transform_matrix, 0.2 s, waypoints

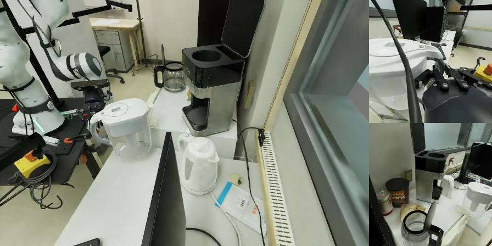R 299 -137 116, 19 -92 -34, -98 -21 3, 26. Camera 669 -717 645, 1 75 -66, 100 -1 0
matrix: 0.102 -0.976 0.192 0.299 -0.323 -0.215 -0.922 -0.137 0.941 0.032 -0.337 0.116; gripper: 0.026

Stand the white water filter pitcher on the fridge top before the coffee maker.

matrix: 0.063 -0.982 0.179 0.302 -0.323 -0.189 -0.927 -0.141 0.944 0.001 -0.330 0.129; gripper: 0.000
